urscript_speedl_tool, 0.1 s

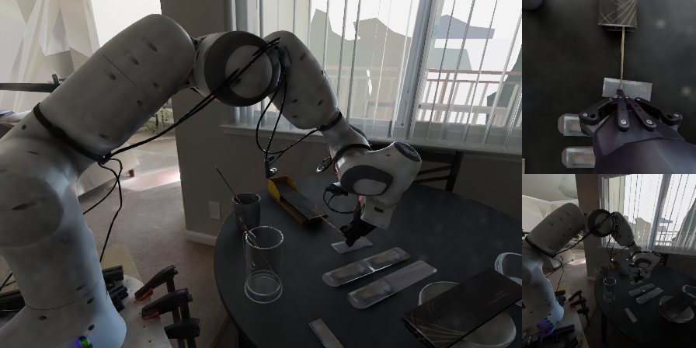R 268 535 744, -18 93 31, 89 3 45, 0. Camera 562, 0 39 92, 100 -1 0

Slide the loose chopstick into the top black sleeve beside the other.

speedl(in_tool([0.025, 0.001, 0.010, -0.02, -0.09, -0.01]), a=5)
rq_move(255)
